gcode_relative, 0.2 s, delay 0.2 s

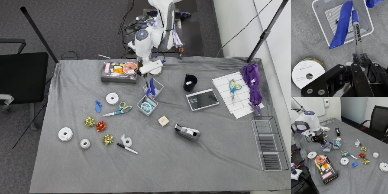R 426 -145 136, 11 5 -99, 42 -91 0, 14. Camera 1221 -157 1392, -45 1 -89, 1 100 0

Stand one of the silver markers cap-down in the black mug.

G91 G1 X-6.4 Y8.4 Z35.6 A-1.5 B-0.2 C6.0 S0.0
